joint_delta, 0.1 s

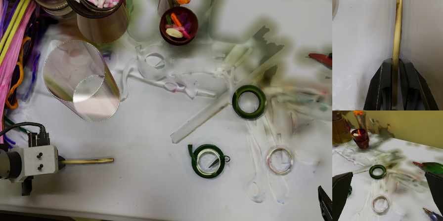R joints 14 -15 -72 -41 23 49 79, 164 -277 221, 89 35 -29, 36 -93 -3, 82. L joints -6 55 -5 17 -1 -13 -71, 192 209 11, 8 -61 -79, -99 -12 0, 8. Camera 166 15 864, 16 -2 -99, 2 -100 2

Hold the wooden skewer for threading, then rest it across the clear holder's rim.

L514512507462492538499492
